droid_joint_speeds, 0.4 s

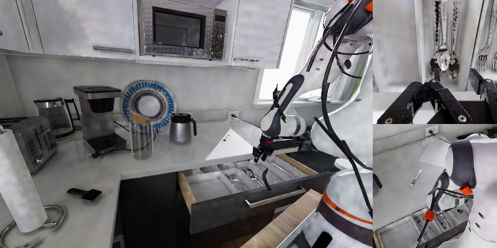R joints -57 15 23 -153 -12 176 -12, 387 -217 -14, 15 -1 -99, 20 98 2, 49. Camera -39 530 437, 82 -48 -32, -49 -87 4

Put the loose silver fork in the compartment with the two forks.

[0.11, -0.09, 0.09, 0.32, 0.03, -0.39, 0.57, 0.43]
